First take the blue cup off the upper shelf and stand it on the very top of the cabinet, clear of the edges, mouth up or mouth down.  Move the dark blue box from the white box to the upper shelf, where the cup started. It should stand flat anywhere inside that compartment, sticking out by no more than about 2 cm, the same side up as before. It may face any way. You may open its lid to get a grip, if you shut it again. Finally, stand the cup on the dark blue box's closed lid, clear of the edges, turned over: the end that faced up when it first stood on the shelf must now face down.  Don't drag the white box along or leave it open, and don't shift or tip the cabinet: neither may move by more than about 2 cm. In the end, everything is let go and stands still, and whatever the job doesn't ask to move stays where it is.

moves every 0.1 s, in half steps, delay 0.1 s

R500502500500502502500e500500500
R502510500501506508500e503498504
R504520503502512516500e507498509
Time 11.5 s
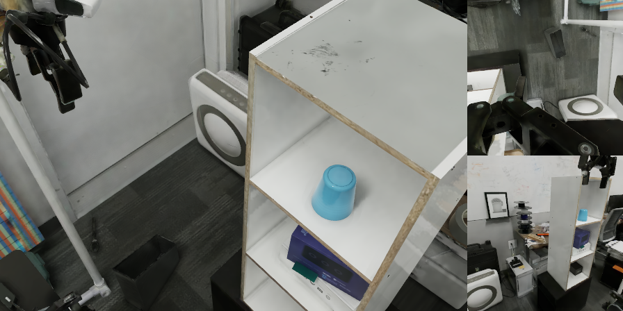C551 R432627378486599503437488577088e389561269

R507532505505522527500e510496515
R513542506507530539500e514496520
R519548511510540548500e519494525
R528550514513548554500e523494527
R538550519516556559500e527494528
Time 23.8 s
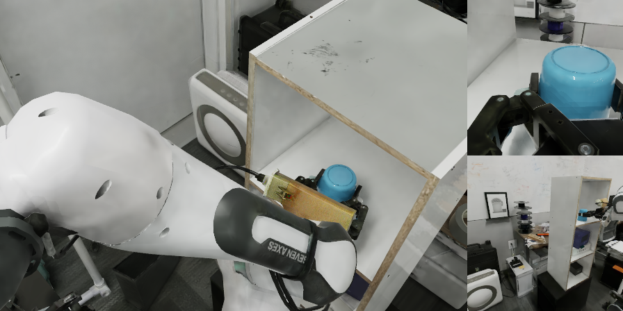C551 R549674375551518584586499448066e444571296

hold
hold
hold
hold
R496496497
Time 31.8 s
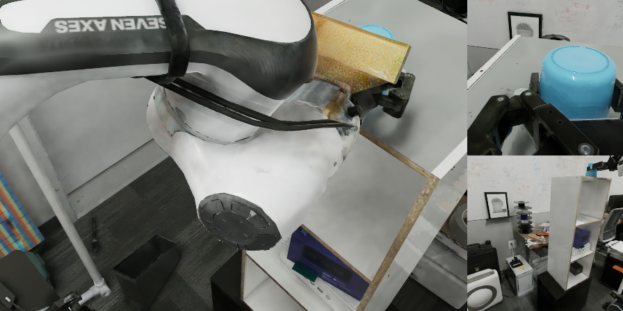C551 R546599373550517585586500449066e407559283

R504502501
hold
R496502497
R496502497
R496502497
R496502497
R496502497
R496502497
R496502497
R496502497
R496502497500500502522
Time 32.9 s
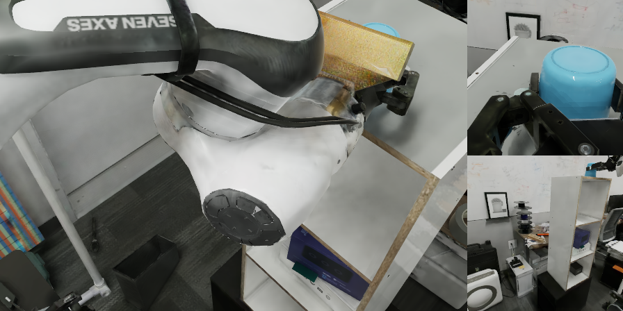C551 R547599373551517584586500448066e409559283

R496502497500500502522
R496502497500500502522
R496500499500500500516
R496496499500500500507
R496494499
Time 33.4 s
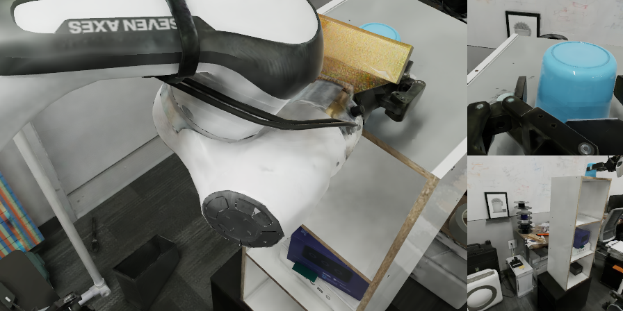C551 R547600373551518584586500448088e408559283

R498494500
R498494500
R498494500
R498496500
hold
hold
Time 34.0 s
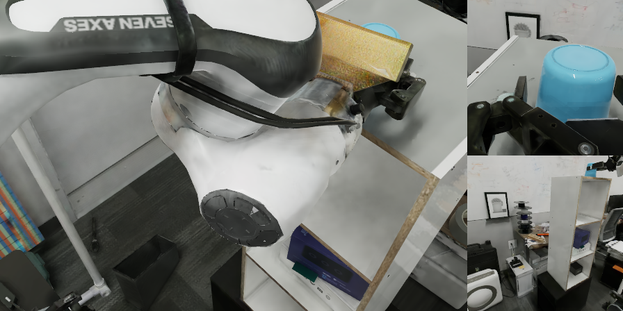C551 R547599373551517584585499448088e408559283

R493500493
R488500482
R475498460
R464496439
R452494419
R441494410
